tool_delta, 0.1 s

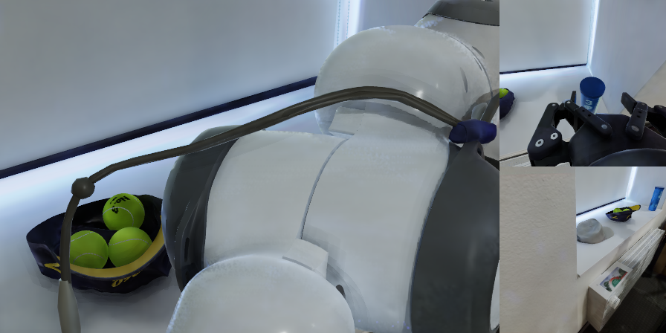R 263 651 907, -21 47 86, 97 0 24, 88. Camera 919, 0 64 77, 100 0 0

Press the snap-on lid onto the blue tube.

done
